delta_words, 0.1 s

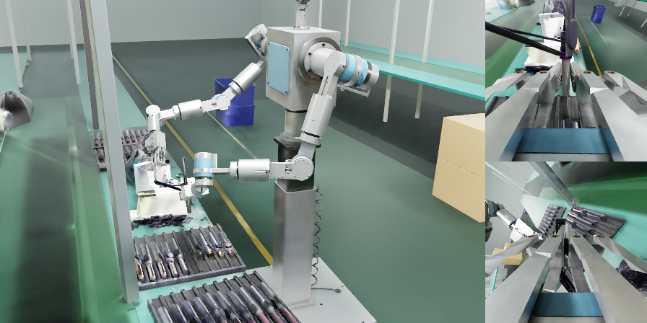R -316 685 1669, 16 54 -83, -67 68 31, 0. L -210 761 1687, -25 51 82, 95 -2 30, 15. Base. Camera 920, 0 34 94, 100 0 0

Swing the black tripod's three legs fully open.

L up 1 tipaway 0 close 15 B500500500
